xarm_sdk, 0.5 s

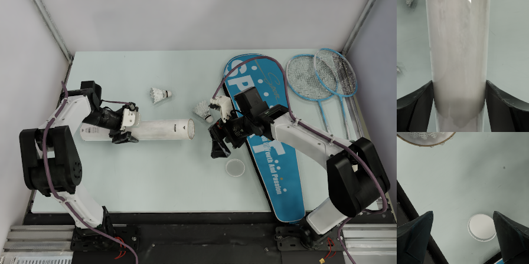R 260 -46 110, 15 67 -73, 78 -54 -33, 82. L 327 226 99, 10 -77 -63, -97 7 -23, 63. Camera -183 3 947, 51 2 -86, 0 -100 -2
right.set_servo_cartesian([260.3, -45.6, 110.4, -155.8, -36.8, 40.3])
right.set_gripper_position(810)
left.set_servo_cartesian([326.8, 226.1, 99.5, -159.8, -47.5, -109.2])
left.set_gripper_position(628)

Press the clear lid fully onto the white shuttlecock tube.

right.set_servo_cartesian([238.0, -86.3, 68.4, -168.4, -11.6, 33.3])
right.set_gripper_position(812)
left.set_servo_cartesian([326.7, 226.1, 99.5, -159.9, -47.5, -109.2])
left.set_gripper_position(473)
